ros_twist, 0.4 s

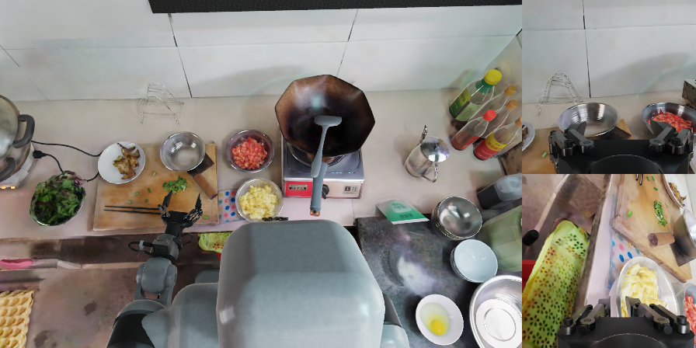R 351 -40 36, 51 60 -62, 70 13 70, 23. L 413 211 182, 94 -15 -29, -16 -99 1, 89. Camera 8 1 1255, 40 -3 -92, -4 -100 1

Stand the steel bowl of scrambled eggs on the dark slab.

right_twist: {linear: {x: 0.005, y: 0.006, z: -0.007}, angular: {x: -0.01, y: 0.00, z: -0.01}}
right_gripper: {position: 0.000}
left_twist: {linear: {x: 0.000, y: 0.000, z: 0.000}, angular: {x: 0.00, y: 0.00, z: 0.00}}
left_gripper: {position: 0.089}
